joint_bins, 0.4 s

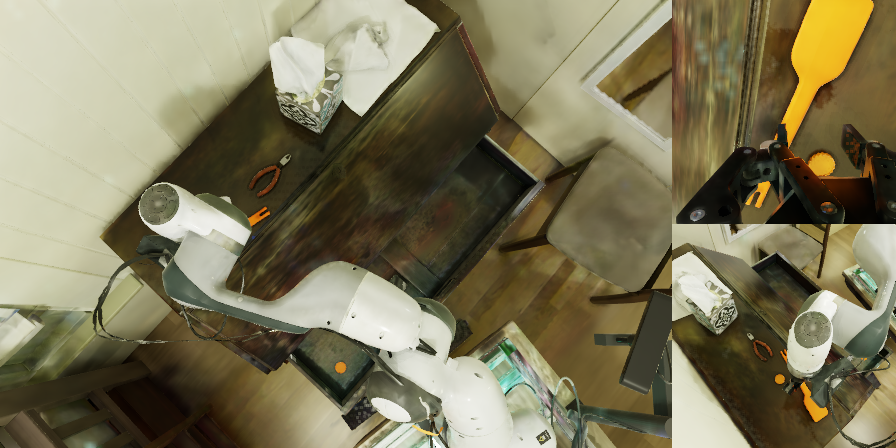R joints -7 45 40 -58 -28 96 97, 721 201 443, 1 -1 -100, 93 36 1, 51. Camera 408 80 1576, 14 -10 -98, -60 -80 0

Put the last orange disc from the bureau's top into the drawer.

125 134 133 136 120 127 67 151
